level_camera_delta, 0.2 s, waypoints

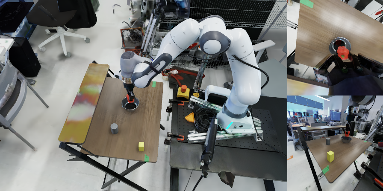R -77 1065 876, 0 100 0, 28 0 -96, 42. Camera 1174, 1 77 64, 100 -1 0

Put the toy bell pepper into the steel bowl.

R501532502500500501460
